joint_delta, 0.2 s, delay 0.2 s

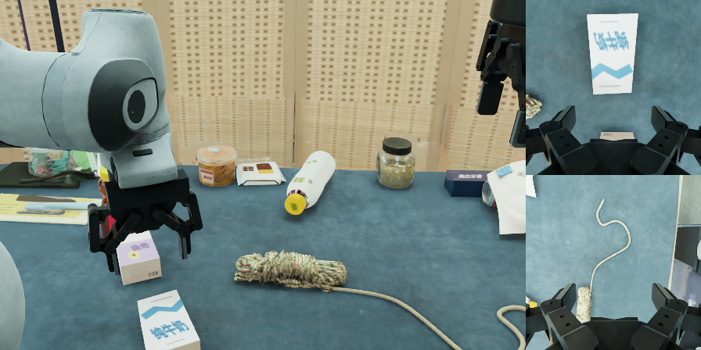R joints -1 -41 1 -152 1 113 45, 340 -245 314, 3 1 -100, -100 0 -3, 85. L joints 0 -5 -12 -159 -2 154 101, 378 174 94, 0 0 -100, -41 91 0, 85. Camera -158 1 493, 90 3 -44, 3 -100 0

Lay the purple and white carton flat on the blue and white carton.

L523559522572527483522499
